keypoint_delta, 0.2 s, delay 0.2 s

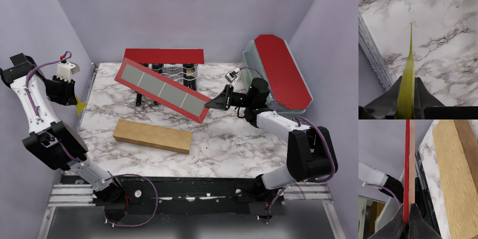R 120 624 425, -98 4 22, 14 88 46, 3. L -435 625 441, 22 84 50, 92 0 -40, 7. Camera 852, 0 87 49, 100 0 0

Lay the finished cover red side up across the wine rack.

R512461507506502524509485529 L500500500493500503506500497
